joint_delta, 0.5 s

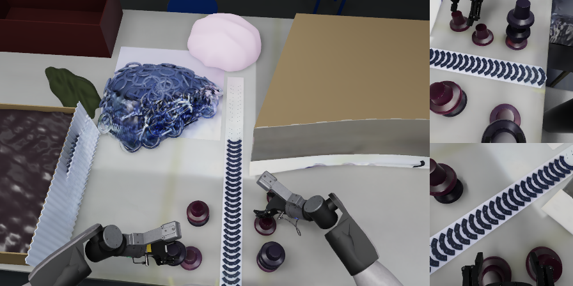R joints 30 52 -42 -103 31 52 32, 454 -138 102, 34 46 -82, 82 -58 1, 69. L joints 4 76 21 -130 -31 36 -40, 280 142 121, 14 -57 -81, -97 -25 0, 40. Camera 50 19 1222, 49 1 -87, 6 -100 2

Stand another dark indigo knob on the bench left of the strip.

R477480469404491533473501 L622704461519352325611480
